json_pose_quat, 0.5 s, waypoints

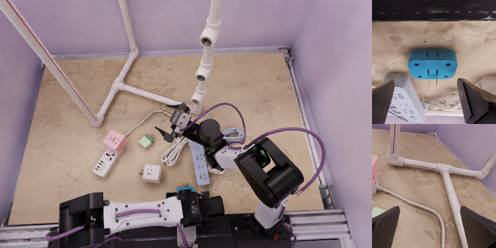R 365 13 143, 51 86 3, 81 -49 31, 81. L 111 -61 38, 17 -1 -98, 2 100 -1, 87. Camera -9 -49 909, 41 -2 -91, -5 -100 0
{"right": {"position": [0.365, 0.013, 0.143], "rotation": [0.252, -0.543, -0.439, -0.670], "gripper": 0.081}, "left": {"position": [0.111, -0.061, 0.038], "rotation": [0.088, 0.010, 0.996, -0.004], "gripper": 0.087}}

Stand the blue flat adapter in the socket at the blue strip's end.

{"right": {"rotation": [0.252, -0.542, -0.439, -0.671], "gripper": 0.080}, "left": {"position": [0.114, -0.055, 0.012], "rotation": [0.084, 0.008, 0.996, 0.008], "gripper": 0.088}}
